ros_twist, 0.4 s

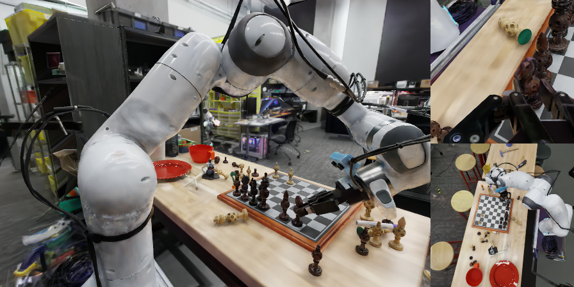R 428 -153 67, -52 68 -51, 85 47 -24, 26. Camera -97 -389 391, 64 73 -24, 75 -66 0

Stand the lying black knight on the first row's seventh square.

twist: {linear: {x: 0.001, y: 0.000, z: 0.000}, angular: {x: 0.00, y: 0.00, z: 0.00}}
gripper: {position: 0.039}
